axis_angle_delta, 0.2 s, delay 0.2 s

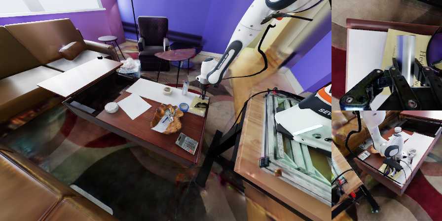R 434 -269 77, -22 -6 -97, -31 95 1, 30. Camera 327 517 686, 37 -54 -76, -80 -60 4

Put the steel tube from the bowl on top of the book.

position: 1.2 -0.4 -2.4; rotation: -0.07 -0.76 0.65 0.9; gripper: 4.6
